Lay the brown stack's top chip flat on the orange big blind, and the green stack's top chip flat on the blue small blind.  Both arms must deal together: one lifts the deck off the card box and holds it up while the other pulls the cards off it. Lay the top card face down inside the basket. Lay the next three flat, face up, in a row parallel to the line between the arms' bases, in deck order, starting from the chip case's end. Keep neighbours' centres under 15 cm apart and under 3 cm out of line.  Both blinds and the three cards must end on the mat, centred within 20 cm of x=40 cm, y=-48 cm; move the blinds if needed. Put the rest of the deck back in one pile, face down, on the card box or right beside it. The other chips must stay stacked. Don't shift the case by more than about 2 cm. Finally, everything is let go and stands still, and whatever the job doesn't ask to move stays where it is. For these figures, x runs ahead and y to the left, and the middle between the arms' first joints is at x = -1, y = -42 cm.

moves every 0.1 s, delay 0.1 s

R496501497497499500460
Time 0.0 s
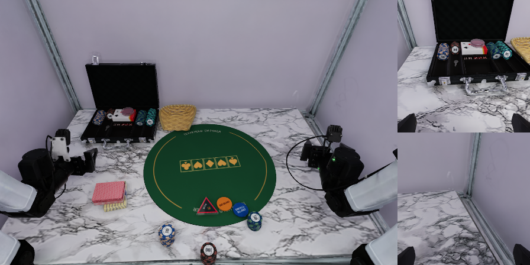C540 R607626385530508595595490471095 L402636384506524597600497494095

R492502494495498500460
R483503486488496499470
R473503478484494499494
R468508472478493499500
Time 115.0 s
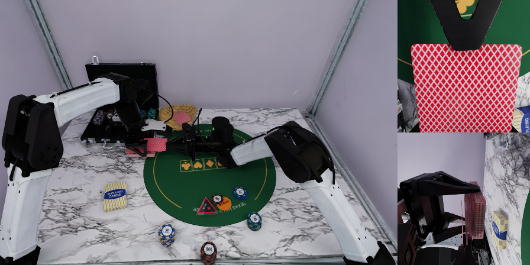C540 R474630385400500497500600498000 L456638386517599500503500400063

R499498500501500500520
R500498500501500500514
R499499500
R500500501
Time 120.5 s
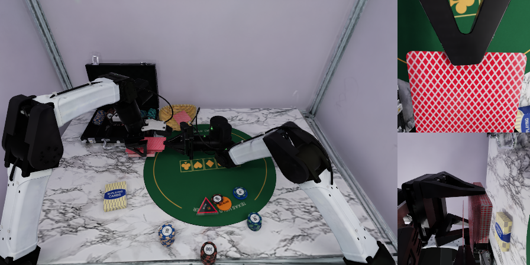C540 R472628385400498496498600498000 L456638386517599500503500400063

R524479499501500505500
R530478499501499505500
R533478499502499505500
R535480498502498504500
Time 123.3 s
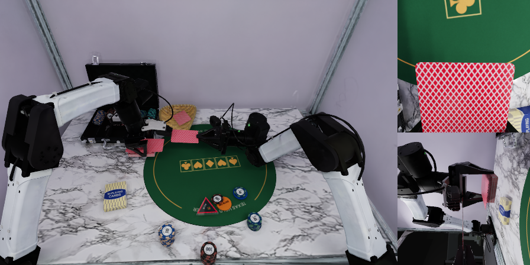C540 R500622385400493496493600499000 L456638386517599500503500400063

R500503501
R500503501
R500503500
R500503500
R500503500
R500502501
R499502501
R500502501
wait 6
R502507501500501496500
R504512501500501492500
R507517500500500489500
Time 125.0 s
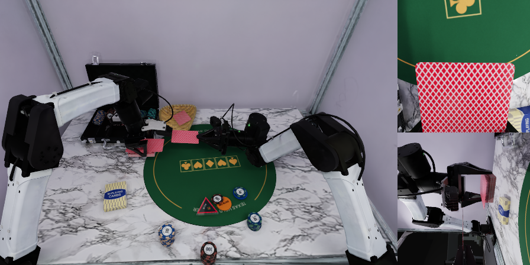C540 R500624386400495496496600497000 L456638386517599500503500400063

R509515499501500487500
R506505498526501489500
R503500497549502491500
R501498496568501491500
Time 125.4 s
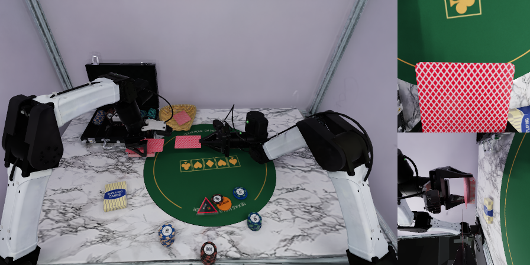C540 R503628386400507499506599510000 L456638386517599500503500400063

R500499497578501491500
R500499499583500489500
R499498499585499488500
R497496498586496485500
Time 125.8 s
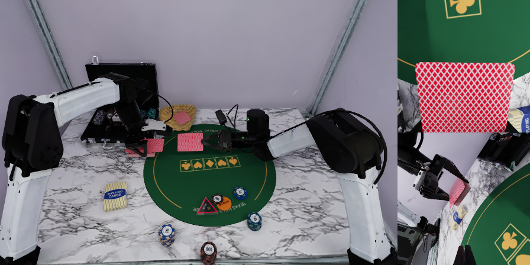C540 R504629387401513506514575564000 L456638386517599500503500400063

R496495496587495484500
R496495497587493481500
R496496497587492480500
R497497497586490477500
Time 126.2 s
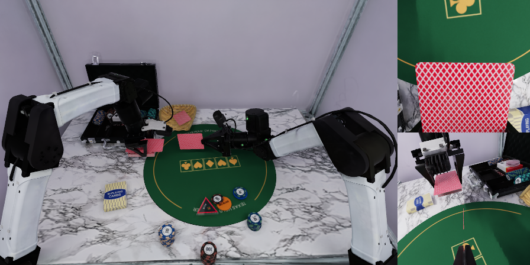C540 R504629388404521517517498599000 L456638386517599500503500400063

R497497497585489476500
R498497497584487474500
R498497497583486472500
R493501496562491474500
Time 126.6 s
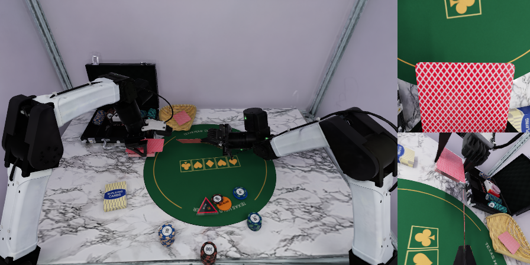C540 R504630389407527525498428569000 L456638386517599500503500400063

R487506494543498477500
R476514492526503480500
R469520491517506482500
R475517494511506487500
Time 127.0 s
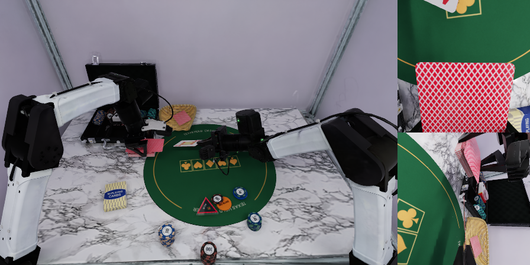C540 R499633386413536534479411540000 L456638386517599500503500400063

R476517499508507488500
R478518504507508490500
R477519505505507490500
R479518502504506492500
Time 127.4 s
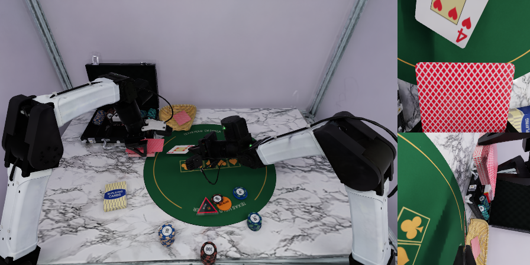C540 R493637385419542542472411535000 L456638386517599500503500400063

R482517501503505492500
R487514502504505493500
R489512503503504494500
R489511503503504494500
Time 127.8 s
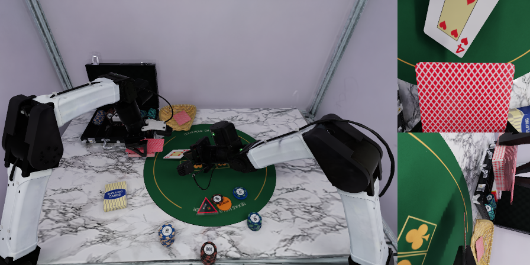C540 R490642384425547546466412535000 L456638386517599500503500400063

R489511502503503495500
R489508501502502496500
R491509500503503493500
R492509501503504490500
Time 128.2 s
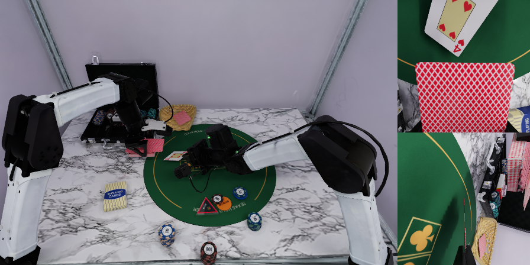C540 R489644384429550549463414535000 L456638386517599500503500400063

R492507501503504491500
R492507500502502494500
R494507500501501496500
R495507501
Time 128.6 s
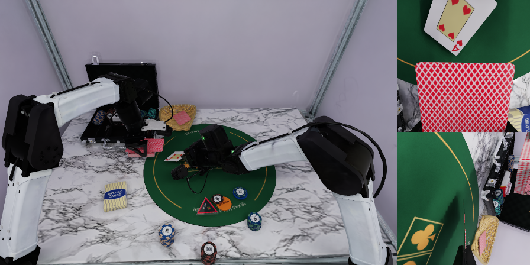C540 R489645384434554552458416534000 L456638386517599500503500400063

R494504501
R493502501
R493501500
R494501499
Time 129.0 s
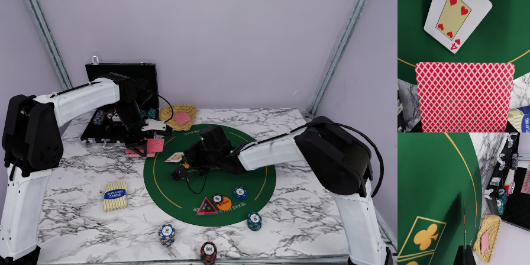C540 R488646385435555553457416534000 L456638386517599500503500400063

R496500498
R498499499
hold
hold
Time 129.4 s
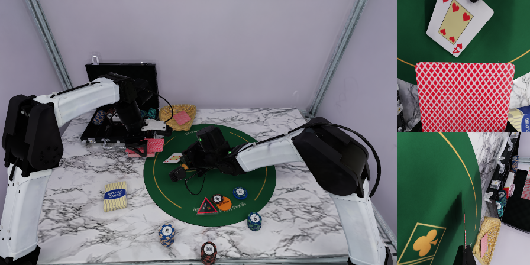C540 R487647384435555552457416533000 L456638386517599500503500400063

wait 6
R502505499497500497518
R505510498494500493518
R508517495490500488513
R511524493488500485500
